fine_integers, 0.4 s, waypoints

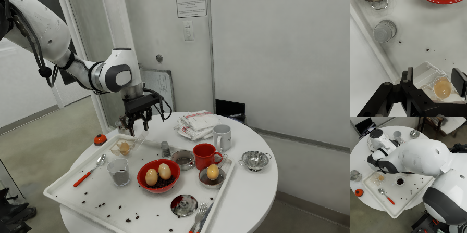R 691 83 157, 0 3 -100, -93 37 1, 54. Camera 154 -534 620, 70 54 -46, 55 -82 -13
69052,8330,15739,-17568,25805,434,5411

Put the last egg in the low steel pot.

67324,17294,14356,-19317,24803,55,5388
